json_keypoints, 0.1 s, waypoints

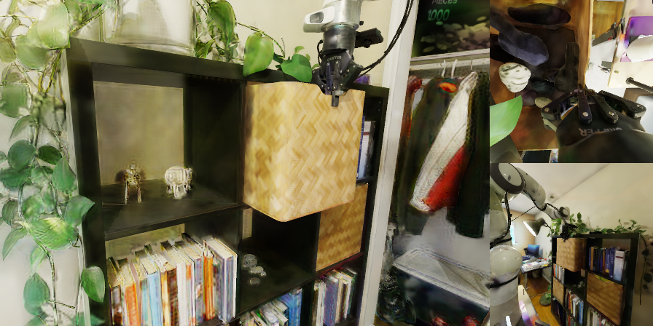R 474 103 289, -2 0 -100, -100 1 2, 6. Camera 75 690 257, 77 -60 -19, -61 -79 3
{"arm": {"points": [476.0, 103.1, 409.0, 486.8, 103.2, 288.8, 460.9, 103.4, 289.3]}}

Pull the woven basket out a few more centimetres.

{"arm": {"points": [469.2, 102.0, 423.4, 479.5, 102.3, 303.4, 459.5, 102.8, 303.4]}}
